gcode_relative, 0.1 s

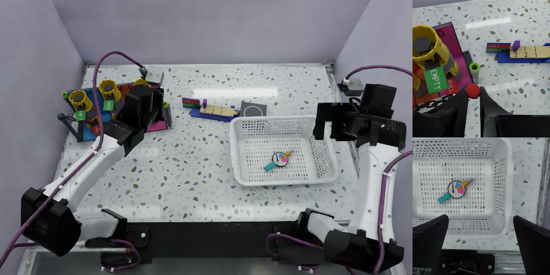R 248 -351 266, 64 1 -77, 1 -100 -1, 84. L 369 166 236, 88 -16 -44, -18 -98 0, 16. Camera -165 19 967, 49 -1 -87, -1 -100 0

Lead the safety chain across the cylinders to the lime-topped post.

T1 G91 G1 X0.0 Y0.0 Z0.0 A0.0 B0.0 C0.0 S85.6
T2 G91 G1 X3.1 Y0.7 Z0.9 A-0.1 B0.0 C-0.1 S0.0
